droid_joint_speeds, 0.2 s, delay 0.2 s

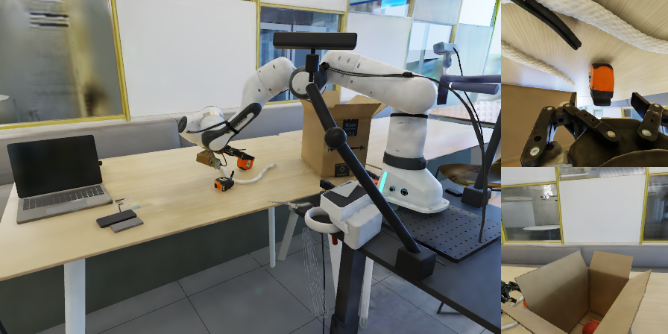R joints 38 72 6 -53 -53 89 134, 633 278 75, 20 -81 -56, 97 24 0, 84. Camera -585 926 496, 81 -48 -33, -51 -86 0

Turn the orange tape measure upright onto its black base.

[-0.13, 0.16, -0.03, 0.13, 0.02, 0.02, 0.02, 0.00]
